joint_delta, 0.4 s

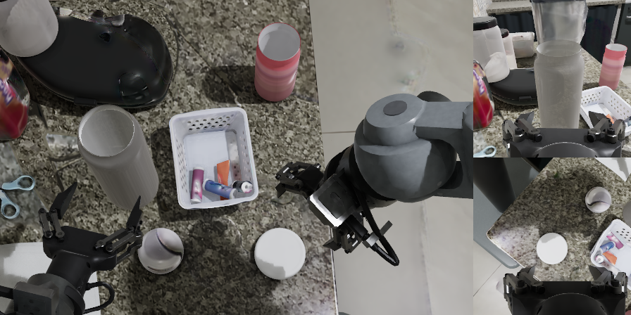R joints 43 43 -104 118 18 -19 -42, 341 -102 130, 1 23 -97, 75 64 16, 89. L joints 157 36 -59 -129 -68 -30 -64, 386 157 151, 84 -24 -48, -27 -96 0, 88. Camera 113 -1 1072, 32 -2 -95, -5 -100 0

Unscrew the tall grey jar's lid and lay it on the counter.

R500500500500500500500501 L495484513481520504489501
